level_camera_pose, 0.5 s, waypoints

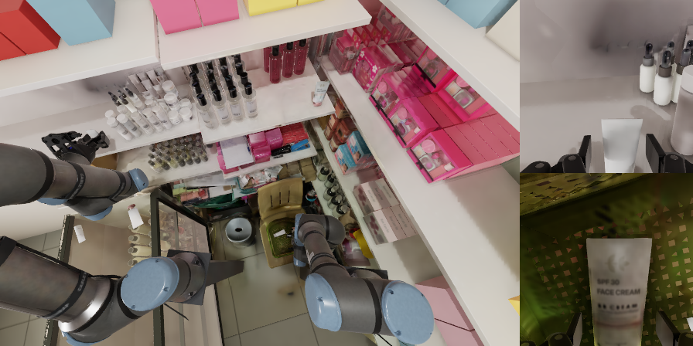R 181 1552 182, 0 98 21, -100 0 4, 69. L -669 582 440, -26 38 89, 97 6 25, 52. Camera 650, -5 91 41, 100 6 0
R545888296500598521400500504069 L333646360474538589597506525052

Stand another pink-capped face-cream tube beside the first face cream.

R545888296500598521400500504005 L333646360474538589596506526052
